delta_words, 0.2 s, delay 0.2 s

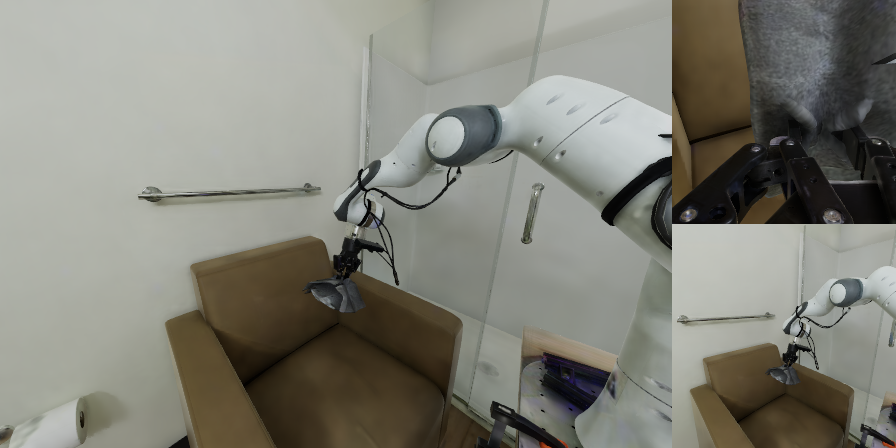R 29 408 767, -27 94 -23, -75 -35 -56, 35. Camera 386, 0 23 97, 100 -1 0

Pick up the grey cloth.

R left 22 down 17 near 51 ccw 1 tipright 1 close 35
